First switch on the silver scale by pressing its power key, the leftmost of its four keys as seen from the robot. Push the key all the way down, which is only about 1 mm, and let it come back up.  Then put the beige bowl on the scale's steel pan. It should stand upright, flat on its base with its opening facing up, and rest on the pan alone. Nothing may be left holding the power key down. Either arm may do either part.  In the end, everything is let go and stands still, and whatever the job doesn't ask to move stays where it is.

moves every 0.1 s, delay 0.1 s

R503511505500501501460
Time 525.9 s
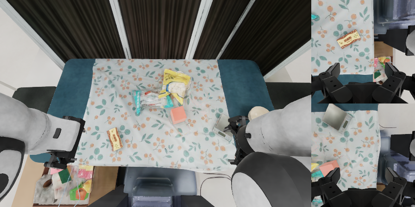C566 R557613260499600501495500400085e554531141 L433617261498600496493496400085e429530145

R507521509500501502460
R511534515500502503460
R515545518500502504460
R516549518500502504460
R516550519500501505460
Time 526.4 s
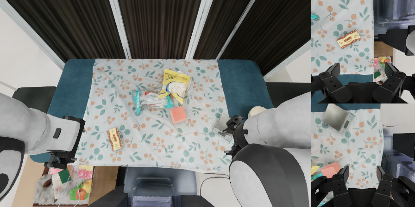C566 R559620263497600501493501400048e555528146 L433617261498600496493496400085e429530145

R516550519500501505460
R515549520500501505467
R515549520500501506476
R515550521500501506486
R515550521501502506500
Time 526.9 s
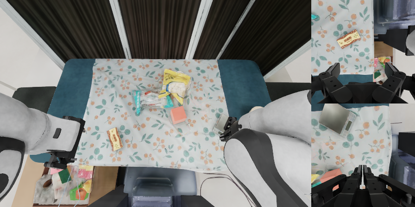C566 R565636270493600501491500400003e557524161 L433617261498600496493496400085e429530145

R516550521501502505500
R516550522501502505500
R515548522500501505500
R515548524500501505499
R515548526500501504499
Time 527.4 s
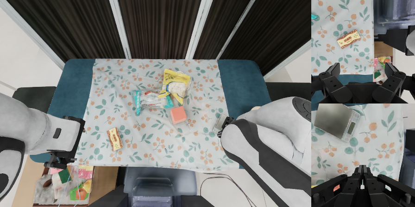C566 R571654276486599502487500401001e559523181 L433617261498600496493496400085e429530145

R515546526500500503499
R512537521
R511532519
R509527517
R508524516
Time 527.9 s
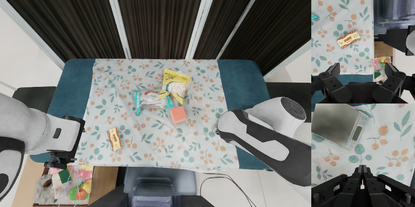C566 R575666282483599501486498401001e560526198 L433617261498600496493496400085e429530145

R507522514
R507519512
R506517511
R506515510
R505514509
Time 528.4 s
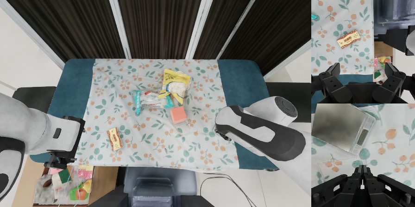C566 R576671284483599501486498401001e560528205 L433617261498600496493496400085e429530145

R505514509
R505513508
R504511507
R503508505
R503506504
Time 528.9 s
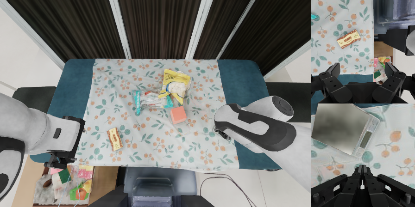C566 R577674286483599500486498401001e560529209 L433617261498600496493496400085e429530145

R502505504
R502504504
R502504503
R502504502
R501503501
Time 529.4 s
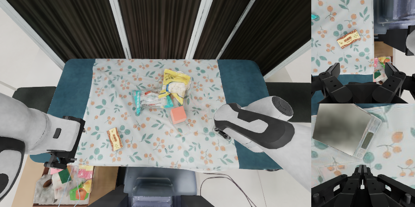C566 R578675287483599501487499401001e560530210 L433617261498600496493496400085e429530145

R501502501
hold
hold
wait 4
R500507500500501500499
R500514500500502500499
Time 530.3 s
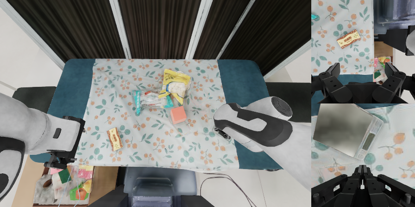C566 R578676287483599502487500401001e560531211 L433617261498600496493496400085e429530145

R500514500
R501517500
R501517501
R501516502500501500499
R501514503
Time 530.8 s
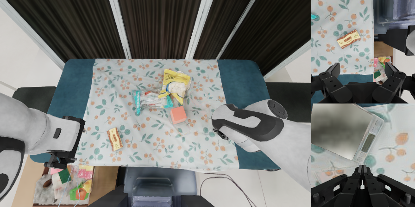C566 R578680287483599502485500401001e560532214 L433617261498600496493496400085e429530145

R501512502
R501511502
R501509502
R501508501
R500508499
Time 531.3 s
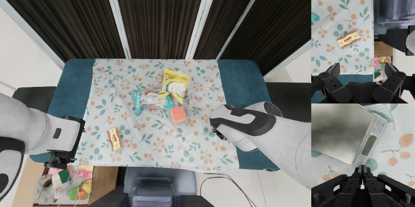C566 R578684287483599502484499401001e561534218 L433617261498600496493496400085e429530145

R500506500
R500505500
R500505499
R500505499
R500505499
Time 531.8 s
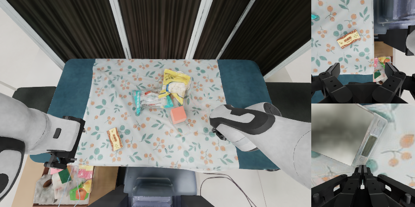C566 R578685287483598503484500401001e561534218 L433617261498600496493496400085e429530145

R500505499
R500505499
R500504499
R500504499
R500504499
R500504499
R500504499
R500504499
R500493499
R501481499
R508465503499498499499
R516449507499497499499
R523447510497491498536
R528452511495486497536
R533465512493482495534
R538478514492480494525
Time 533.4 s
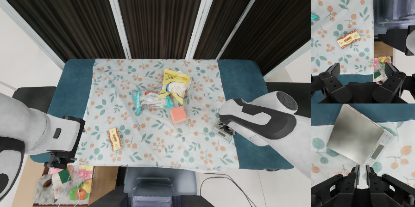C566 R586674292486599501495500400018e562532214 L433617261498600496493496400085e429530145

R532487509493484495516
R536494511493483495507
R541497512492482495500
R536497509493485495500
R541495512492484495500
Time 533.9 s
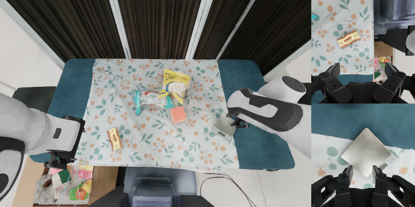C566 R598671299493600494519496402038e564535218 L433617261498600496493496400085e429530145

R544494514492482494500
R538493511493484494500
R541493513493483494500
R544493513492482493500
R538492510492485494500
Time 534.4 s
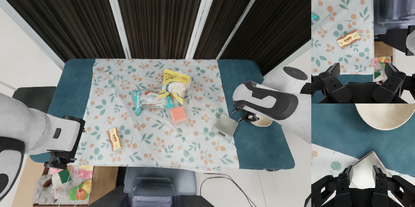C566 R608672304499600490536491407038e567539225 L433617261498600496493496400085e429530145

R541491511492485494500
R540491511492485494500
R540490511493486493500
R532490506494490494500
R528490504494491495500
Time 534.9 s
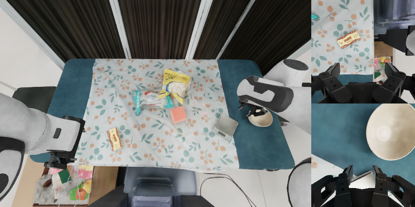C566 R620672310507599487553485416038e569545231 L433617261498600496493496400085e429530145

R526489502494492495500
R525488502494493495500
R524487501494494495500
R522487499494495495500
R521487499495495495500
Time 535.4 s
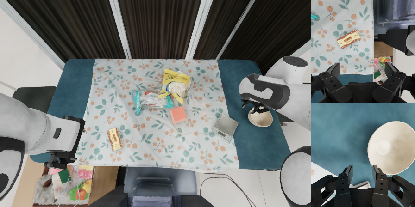C566 R625673314511598486560482422038e571548234 L433617261498600496493496400085e429530145

R520486498495495496500
R520486498495496496500
R519486497495497496500
R516486495495498496500
R513486494495499496500
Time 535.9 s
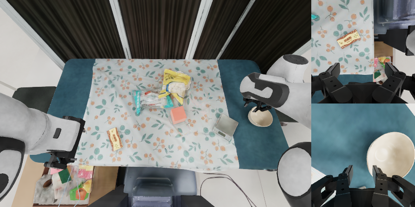C566 R629673316513598485564481426038e572550235 L433617261498600496493496400085e429530145

R511486493496500496500
R511486493496500496500
R510486493496500497500
R508487494497501497500
R505489495498501498500
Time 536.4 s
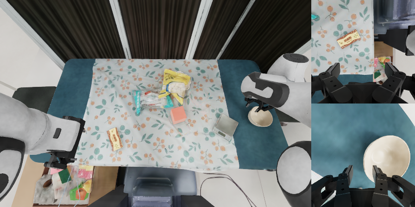C566 R632671315515597483565477428038e572550235 L433617261498600496493496400085e429530145

R501493496
R498496497
R496497498
R496499499
R497500498
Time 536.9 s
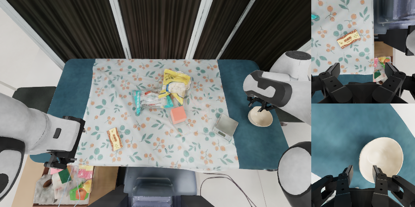C566 R632670315516597482564475427038e572550235 L433617261498600496493496400085e429530145

R498500498
R499501497
R500501497
hold
hold
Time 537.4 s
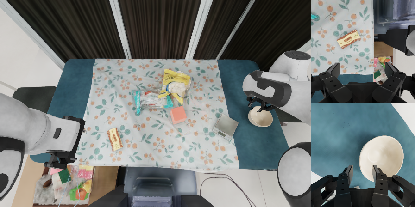C566 R632670314516597481564475427038e572550235 L433617261498600496493496400085e429530145

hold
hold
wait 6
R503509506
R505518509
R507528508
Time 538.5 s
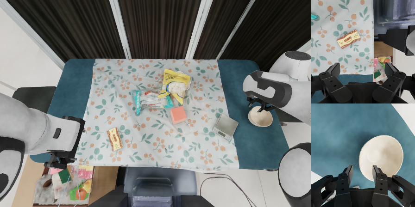C566 R632670314516597482564476427038e572550235 L433617261498600496493496400085e429530145

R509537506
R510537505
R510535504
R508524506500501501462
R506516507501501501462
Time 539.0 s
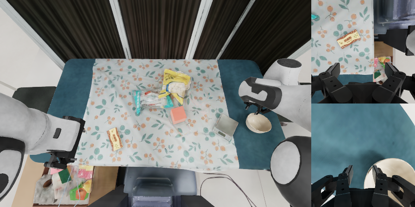C566 R633679313517597481564474428037e573553238 L433617261498600496493496400085e429530145

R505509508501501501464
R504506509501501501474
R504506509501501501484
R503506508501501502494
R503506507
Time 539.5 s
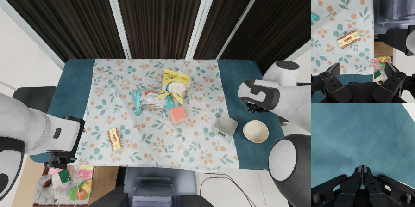C566 R634681314518597482564475428001e574555239 L433617261498600496493496400085e429530145

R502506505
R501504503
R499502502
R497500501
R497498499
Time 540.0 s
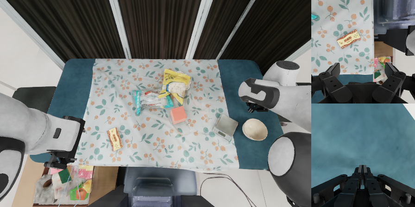C566 R635683315517597482564476427001e575557240 L433617261498600496493496400085e429530145

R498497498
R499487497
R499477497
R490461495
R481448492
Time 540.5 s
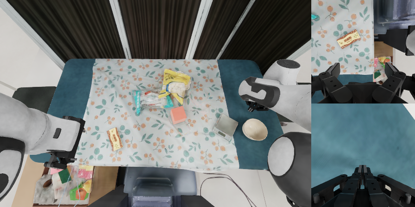C566 R635681316516597482563476426001e574556240 L433617261498600496493496400085e429530145

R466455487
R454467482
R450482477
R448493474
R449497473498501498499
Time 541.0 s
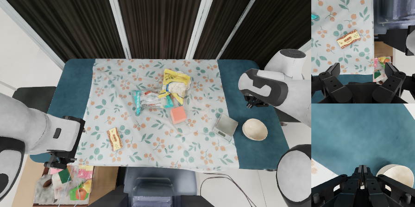C566 R624669316514598483565478427001e570548234 L433617261498600496493496400085e429530145

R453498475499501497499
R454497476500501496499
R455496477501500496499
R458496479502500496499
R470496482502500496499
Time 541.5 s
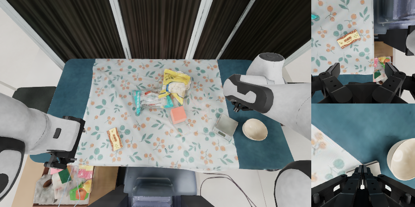C566 R604670311513597480565476428001e563543230 L433617261498600496493496400085e429530145

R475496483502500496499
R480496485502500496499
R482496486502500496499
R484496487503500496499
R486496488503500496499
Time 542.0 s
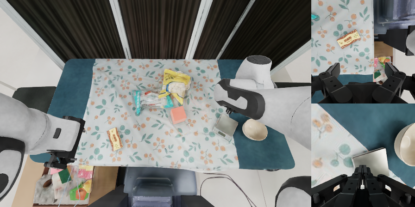C566 R595670308513597479565476428001e561541227 L433617261498600496493496400085e429530145

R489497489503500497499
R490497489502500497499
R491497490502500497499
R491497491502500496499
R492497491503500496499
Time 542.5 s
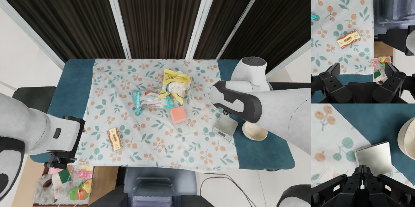C566 R591670307513597479565476428001e559539226 L433617261498600496493496400085e429530145

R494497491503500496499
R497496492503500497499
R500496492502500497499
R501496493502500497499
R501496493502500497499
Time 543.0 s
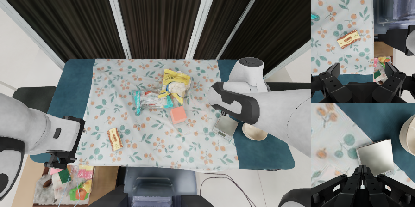C566 R589670307513597480565476428001e559539225 L433617261498600496493496400085e429530145

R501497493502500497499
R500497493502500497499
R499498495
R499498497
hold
